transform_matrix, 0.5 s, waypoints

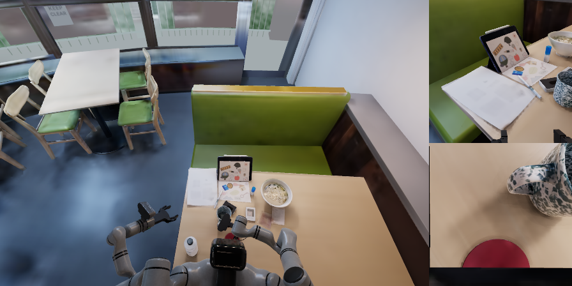R 289 -99 10, 15 -9 -98, 85 -49 17, 0. L 338 296 168, 59 -56 -58, -69 -73 -1, 66. Camera -73 56 1288, 65 2 -76, 6 -100 2
right matrix: 0.501 0.852 0.149 0.289 0.865 -0.493 -0.091 -0.099 -0.004 0.174 -0.985 0.010; gripper: 0.000
left matrix: 0.416 -0.687 0.595 0.338 -0.405 -0.726 -0.555 0.296 0.814 -0.010 -0.581 0.168; gripper: 0.066

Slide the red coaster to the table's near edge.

right matrix: 0.347 0.924 0.160 0.247 0.938 -0.342 -0.062 -0.069 -0.002 0.171 -0.985 0.009
left matrix: 0.307 -0.842 0.443 0.292 -0.494 -0.539 -0.682 0.286 0.813 -0.010 -0.582 0.186
